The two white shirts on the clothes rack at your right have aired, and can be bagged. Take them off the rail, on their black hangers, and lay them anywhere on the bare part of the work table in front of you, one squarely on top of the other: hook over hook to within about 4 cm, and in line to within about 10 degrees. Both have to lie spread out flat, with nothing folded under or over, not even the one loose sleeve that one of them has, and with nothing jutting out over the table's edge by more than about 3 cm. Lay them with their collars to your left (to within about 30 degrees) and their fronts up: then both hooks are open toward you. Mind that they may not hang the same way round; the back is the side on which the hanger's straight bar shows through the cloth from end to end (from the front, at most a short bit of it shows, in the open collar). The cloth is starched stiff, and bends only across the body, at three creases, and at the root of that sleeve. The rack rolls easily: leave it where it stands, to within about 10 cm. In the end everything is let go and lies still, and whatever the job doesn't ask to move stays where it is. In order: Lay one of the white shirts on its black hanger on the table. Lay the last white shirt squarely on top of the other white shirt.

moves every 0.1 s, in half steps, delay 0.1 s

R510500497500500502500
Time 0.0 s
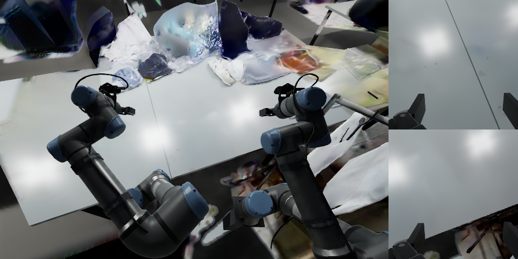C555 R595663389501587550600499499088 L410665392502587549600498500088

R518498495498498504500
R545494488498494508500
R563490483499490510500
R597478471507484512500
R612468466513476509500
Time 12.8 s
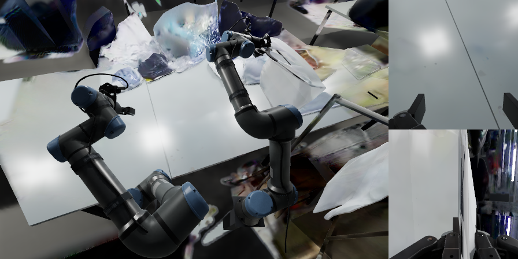C555 R614634492591531526530405508011 L410665392502587549600498500088

R500496498
R500496498
hold
hold
hold
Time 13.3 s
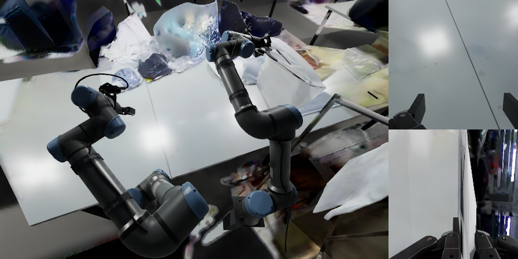C555 R614633492591531526530405508011 L410665392502587549600498500088

hold
hold
hold
hold
hold
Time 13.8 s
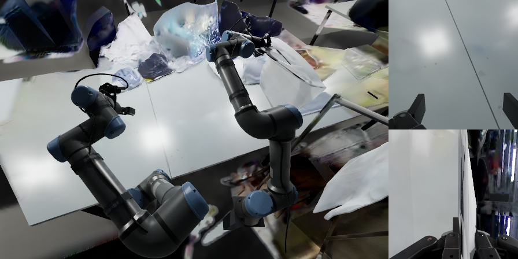C555 R614633491591531526530405508011 L410665392502587549600498500088

hold
hold
hold
hold
hold
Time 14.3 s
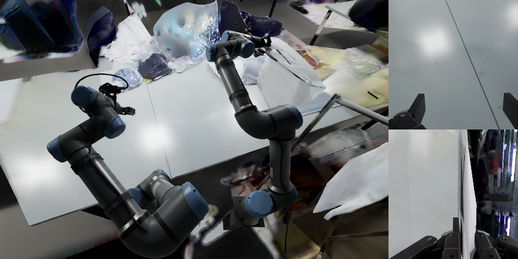C555 R614633491591531526530405508011 L410665392502587549600498500088

hold
hold
hold
hold
hold
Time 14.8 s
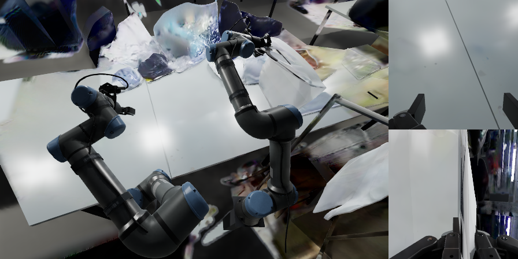C555 R614633491591531526530405508011 L410665392502587549600498500088

hold
hold
hold
hold
hold
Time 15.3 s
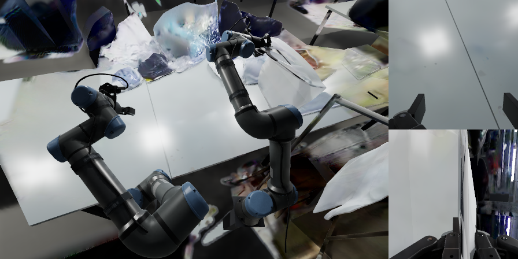C555 R614633491591531526530405508011 L410665392502587549600498500088

R498510500
R498522498
R484550495
R472572494
R429586484
R399586475
R372582467
